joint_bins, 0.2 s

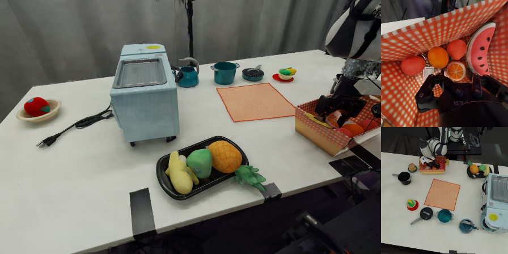R joints -24 28 -6 -132 22 151 -29, 410 -233 31, -6 18 -98, 35 92 14, 69. Camera 139 386 437, 72 -30 -63, -40 -91 -3

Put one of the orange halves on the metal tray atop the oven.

128 128 128 128 128 128 128 84
